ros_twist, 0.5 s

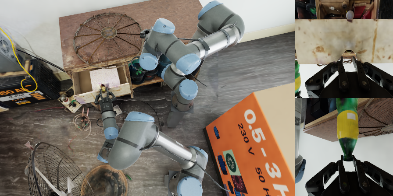R 231 -480 823, -4 -93 -36, 100 -5 0, 33. L 536 -249 513, 34 -93 -9, 94 35 0, 35. Camera 213 202 1499, 3 -39 -92, -100 -9 0

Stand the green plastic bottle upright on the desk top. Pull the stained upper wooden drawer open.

right_twist: {linear: {x: 0.008, y: -0.224, z: 0.048}, angular: {x: -0.01, y: 0.00, z: -0.30}}
right_gripper: {position: 0.000}
left_twist: {linear: {x: 0.000, y: 0.000, z: 0.000}, angular: {x: 0.00, y: 0.00, z: 0.00}}
left_gripper: {position: 0.055}
